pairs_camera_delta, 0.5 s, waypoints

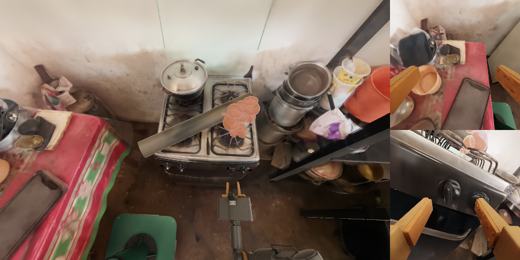R 181 262 776, 6 -85 53, 90 -18 -40, 41. L -898 117 410, 4 -40 92, 100 4 -3, 72. Camera 867, -2 -44 -90

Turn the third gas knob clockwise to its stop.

R: position x=-5 y=+2 z=+18 rotation rx=+5.6 ry=-1.6 rz=+0.4 grip=-1 | L: position x=+0 y=+0 z=+0
